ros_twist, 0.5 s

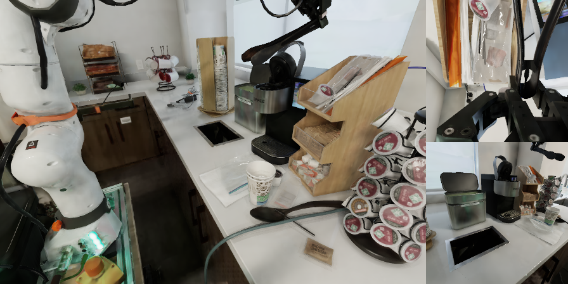R 718 -113 499, 56 -13 -82, 24 97 0, 19. Camera 186 -560 496, 34 80 -48, 90 -42 -6

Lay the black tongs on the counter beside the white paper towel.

twist: {linear: {x: -0.133, y: 0.132, z: -0.132}, angular: {x: 0.10, y: 0.35, z: 0.03}}
gripper: {position: 0.000}
